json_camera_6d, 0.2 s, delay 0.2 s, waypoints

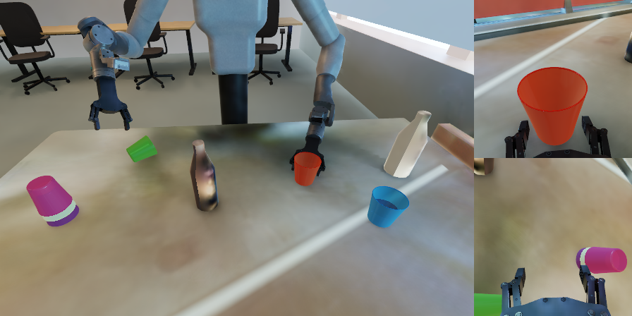R -354 -91 663, 19 98 -6, -66 8 -75, 72. L 219 37 743, -37 73 -58, -92 -21 32, 71. Camera 514, -3 -80 -60
{"right": {"position": [-0.354, -0.091, 0.663], "rotation": [0.726, -0.181, -0.663, -0.661, 0.079, -0.746], "gripper": 0.072}, "left": {"position": [0.219, 0.037, 0.743], "rotation": [-0.112, -0.649, -0.752, -0.923, -0.213, 0.321], "gripper": 0.071}}

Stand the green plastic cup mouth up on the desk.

{"right": {"position": [-0.363, -0.091, 0.714], "rotation": [0.966, -0.118, -0.232, -0.213, 0.157, -0.964], "gripper": 0.072}, "left": {"position": [0.235, 0.010, 0.765], "rotation": [-0.109, -0.645, -0.757, -0.925, -0.214, 0.315], "gripper": 0.072}}
